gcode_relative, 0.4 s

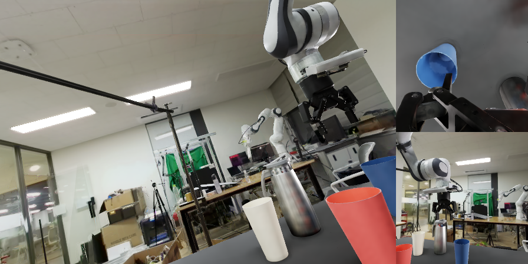R 550 -1 267, 2 -5 -100, -1 100 -5, 87. Camera 18 389 272, 98 -4 21, 3 -95 -32

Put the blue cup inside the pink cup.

G91 G1 X10.0 Y-21.5 Z-41.7 A-1.6 B0.7 C0.0 S87.4
